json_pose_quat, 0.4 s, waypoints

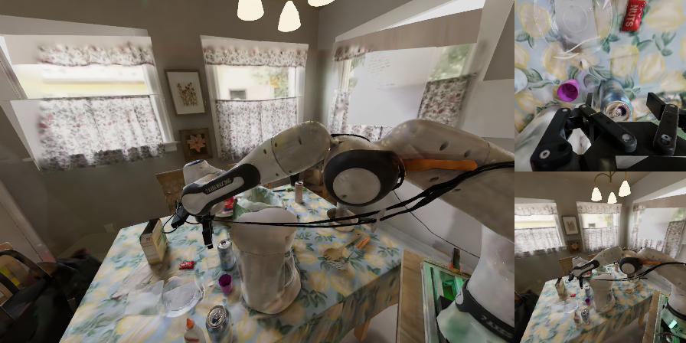R 748 231 162, 0 0 -100, 82 -57 0, 81. Camera 228 478 663, 63 -69 -36, -75 -66 -7
{"arm": {"position": [0.748, 0.231, 0.162], "rotation": [0.002, 0.886, 0.463, 0.000], "gripper": 0.081}}

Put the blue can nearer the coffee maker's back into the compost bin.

{"arm": {"position": [0.723, 0.193, 0.147], "rotation": [0.032, 0.884, 0.461, -0.070], "gripper": 0.080}}
